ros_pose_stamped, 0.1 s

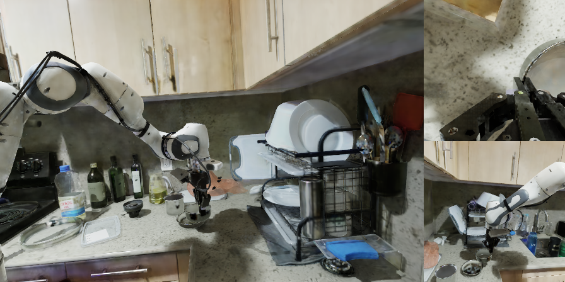R 613 -13 99, -2 -1 -100, 34 94 -2, 6. Camera 80 -650 467, 69 72 -11, 71 -70 -7
pose: {position: {x: 0.6130, y: -0.0128, z: 0.0986}, orientation: {x: -0.174, y: -0.985, z: 0.006, w: 0.011}}
gripper: {position: 0.0063}

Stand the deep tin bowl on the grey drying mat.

pose: {position: {x: 0.5905, y: -0.0493, z: 0.1005}, orientation: {x: -0.173, y: -0.985, z: 0.000, w: 0.000}}
gripper: {position: 0.0000}
